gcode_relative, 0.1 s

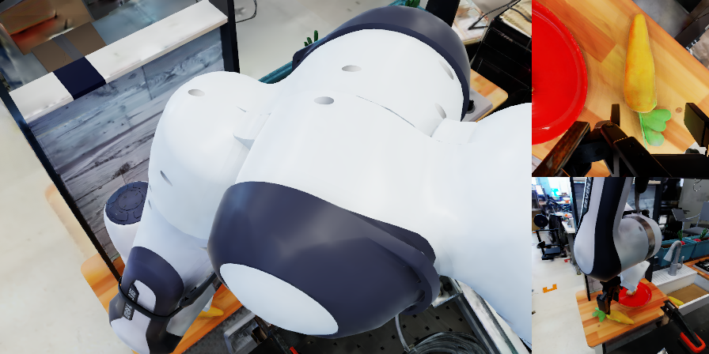R 510 224 180, 1 1 -100, -67 75 0, 63. Camera 154 282 1038, 45 -34 -83, -61 -80 0

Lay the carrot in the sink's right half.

G91 G1 X0.0 Y-0.5 Z-0.5 A0.1 B0.0 C-0.2 S62.2
